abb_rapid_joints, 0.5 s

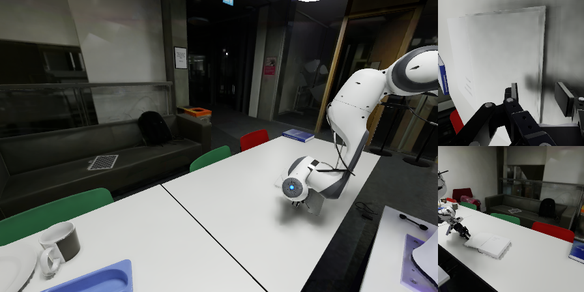R joints -2 35 16 -131 -82 115 75, 466 -61 30, 15 -81 -57, -10 56 -82, 45. Camera 225 757 589, 66 -64 -39, -68 -73 4
MoveAbsJ [-1.8,34.6,16.0,-130.9,-81.9,114.7,74.5], vmax, fine, tool0;
g_MoveTo 44.6;

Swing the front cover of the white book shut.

MoveAbsJ [-4.7,32.9,13.4,-132.8,-85.5,119.2,73.8], vmax, fine, tool0;
g_MoveTo 44.8;
